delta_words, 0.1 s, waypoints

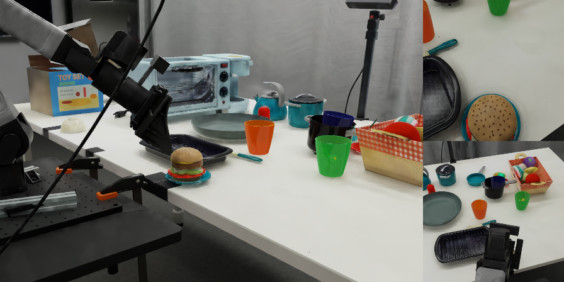R -97 247 896, 78 62 14, 18 -1 -98, 73. Camera 328, 0 26 97, 100 0 0

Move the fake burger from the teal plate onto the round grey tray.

R right 24 down 6 away 6 ccw 2 tipright 2
